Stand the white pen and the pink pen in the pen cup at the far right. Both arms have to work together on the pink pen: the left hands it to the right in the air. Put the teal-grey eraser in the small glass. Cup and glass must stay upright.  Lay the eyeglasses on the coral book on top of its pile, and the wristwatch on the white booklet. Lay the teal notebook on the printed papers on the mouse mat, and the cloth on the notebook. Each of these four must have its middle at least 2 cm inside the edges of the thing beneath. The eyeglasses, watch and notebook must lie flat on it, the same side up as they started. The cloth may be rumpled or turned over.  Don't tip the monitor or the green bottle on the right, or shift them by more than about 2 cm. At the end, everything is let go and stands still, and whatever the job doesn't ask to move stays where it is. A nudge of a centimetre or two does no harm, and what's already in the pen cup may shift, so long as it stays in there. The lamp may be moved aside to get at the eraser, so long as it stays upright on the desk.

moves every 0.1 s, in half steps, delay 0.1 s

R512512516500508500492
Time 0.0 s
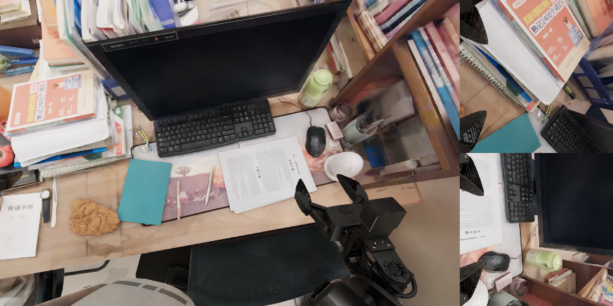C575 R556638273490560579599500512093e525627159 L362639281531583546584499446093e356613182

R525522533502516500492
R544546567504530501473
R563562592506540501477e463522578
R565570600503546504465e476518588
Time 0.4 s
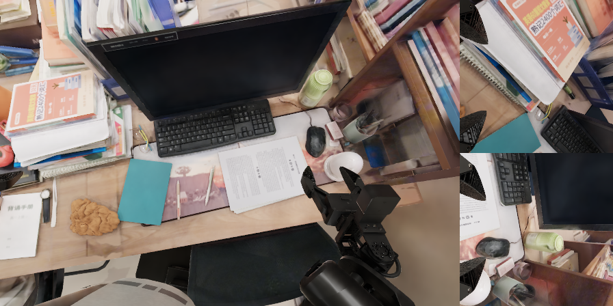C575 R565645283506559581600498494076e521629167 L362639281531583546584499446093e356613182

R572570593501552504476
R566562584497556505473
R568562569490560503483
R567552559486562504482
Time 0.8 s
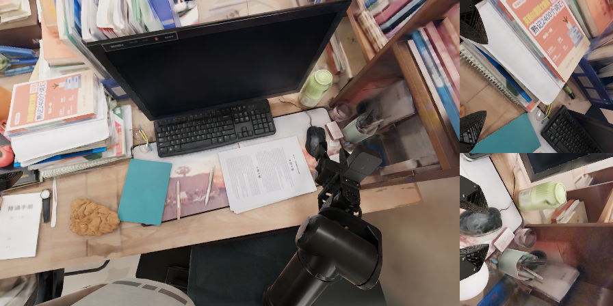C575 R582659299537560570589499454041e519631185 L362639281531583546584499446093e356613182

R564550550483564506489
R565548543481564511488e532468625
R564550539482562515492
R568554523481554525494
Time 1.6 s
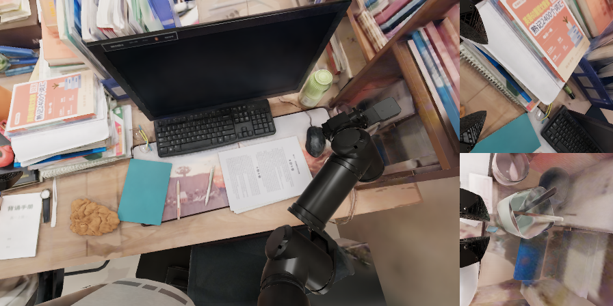C575 R607681308553584511533492406021e533614229 L362639281531583546584499446093e356613182

hold
hold
hold
R502510502504510499500
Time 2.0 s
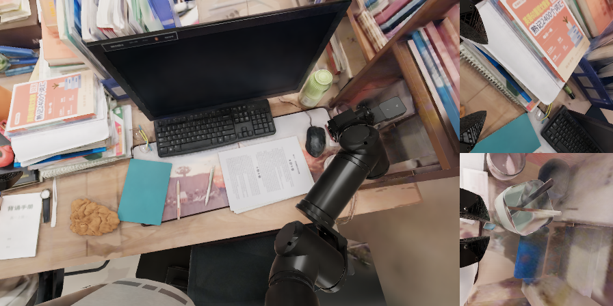C575 R609681308551585509531491405021e536611231 L362639281531583546584499446093e356613182

R505518503508518497500
R504534501510524497500
R508544503514530496500e505492507
R504544501508518499500e517488506
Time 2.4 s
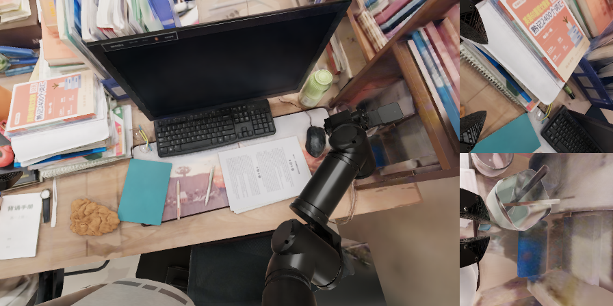C575 R611686309555583507515498401021e535611232 L362639281531583546584499446093e356613182

R504538497500504500500
R506522503
R504512501
R504504501500500498479
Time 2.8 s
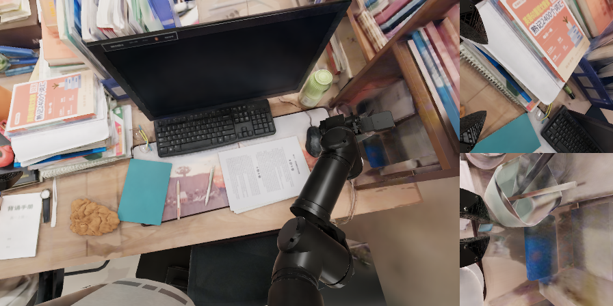C575 R611693309555583506510500400021e537608233 L362639281531583546584499446093e356613182

R503498504500500498479
R503498504500498500487
R502498502500498500489
R502498502500500500489
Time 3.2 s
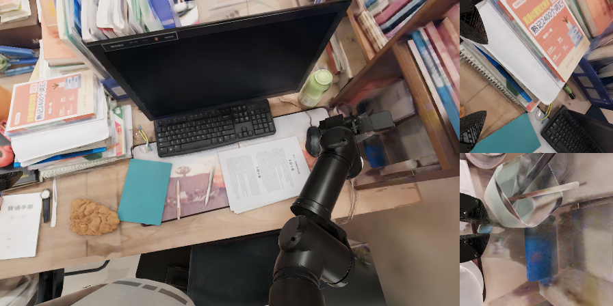C575 R611693309555583506510500400012e538608234 L362639281531583546584499446093e356613182

R502498502500500500489
hold
hold
hold
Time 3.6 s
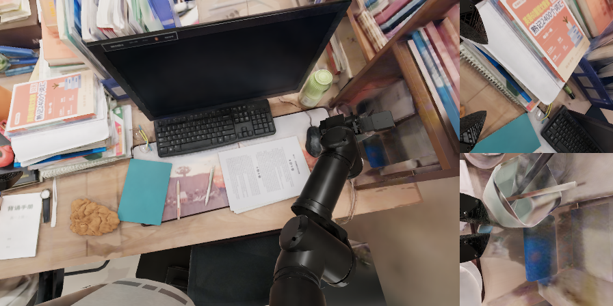C575 R612693309555583505510500400012e538608234 L362639281531583546584499446093e356613182

hold
R498486502
R496474501
R483444506
R469424510
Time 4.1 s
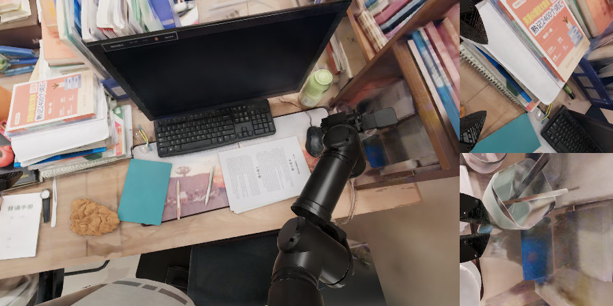C575 R611689309555583505510499401012e537609232 L362639281531583546584499446093e356613182

R468424533505476495490
R470438543507452491490e519536447
R483464537506442487490e549532433
R499482533504434483490
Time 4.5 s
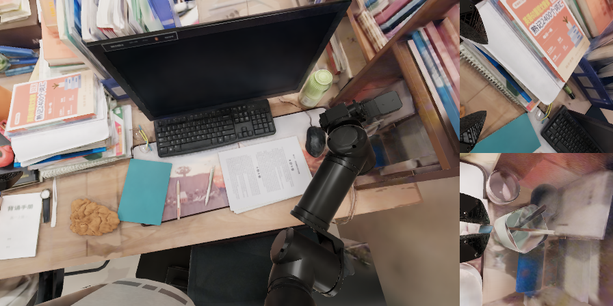C575 R604674317554581522533503406012e536614226 L362639281531583546584499446093e356613182

R502496546502434486490
R511498561504438485490
R522506574501462490490
R531514578497486494490
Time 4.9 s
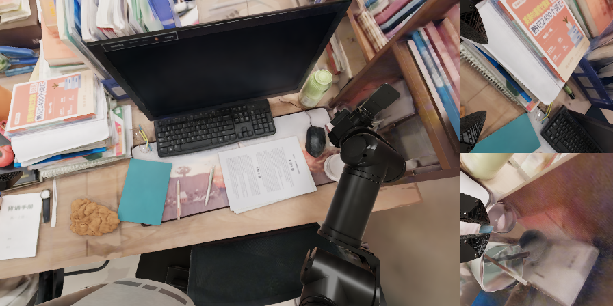C575 R604673329546575548571501430012e549612221 L362639281531583546584499446093e356613182

R517506564
R512500539
R503504518
R499500506
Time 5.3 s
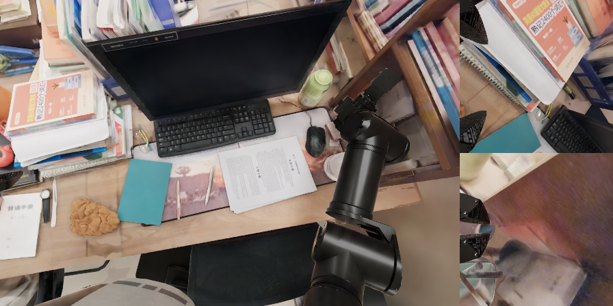C575 R608675340545575549574500433012e551601232 L362639281531583546584499446093e356613182

hold
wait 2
R498510500
R498516500
R498528498
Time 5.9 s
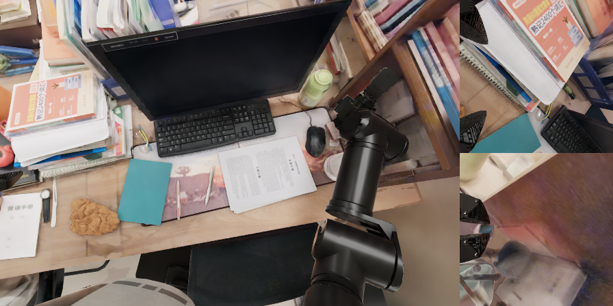C575 R608676341545575549574500433012e550600234 L362639281531583546584499446093e356613182

R498534500
R496528499
R498518500
R500506502500502500514
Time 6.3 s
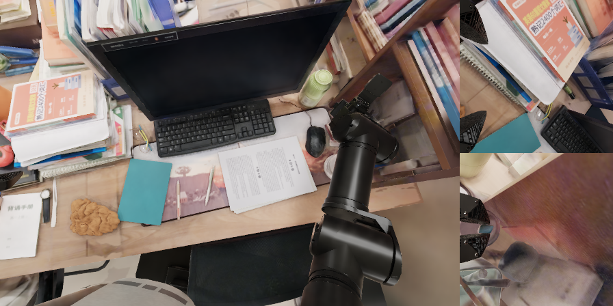C575 R608682340545575549574500433012e549599236 L362639281531583546584499446093e356613182

R498502500500500502507
R500498500502500502505
hold
R503502495
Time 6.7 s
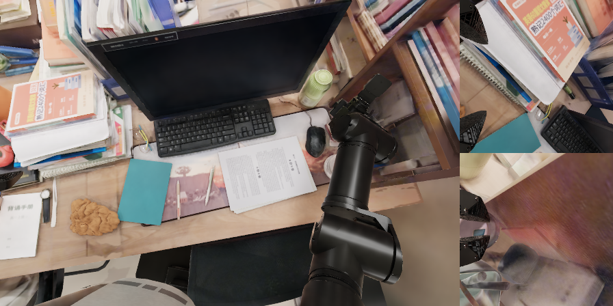C575 R608682341544574550574501433019e549598236 L362639281531583546584499446093e356613182

R502502498
hold
hold
hold
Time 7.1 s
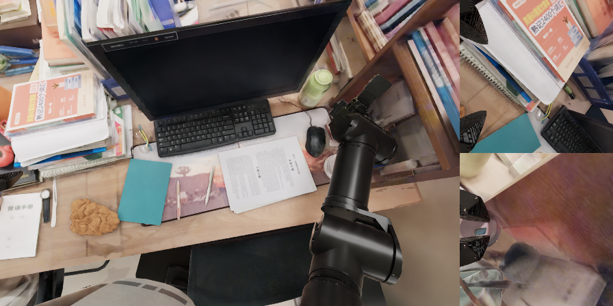C575 R608682340544575550574501433019e549599235 L362639281531583546584499446093e356613182

hold
R497488496
R493476493
R476458473498498500500
R455442456498496500500
R430444435500488500500
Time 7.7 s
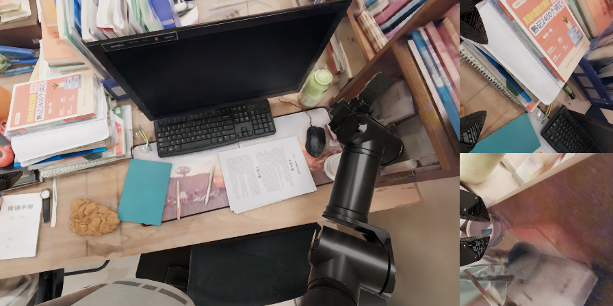C575 R604675337544576549574500433019e549606228 L362639281531583546584499446093e356613182

R408458418496484503500
R393478416492478503500
R383484428493474505500
R379490428491470505500
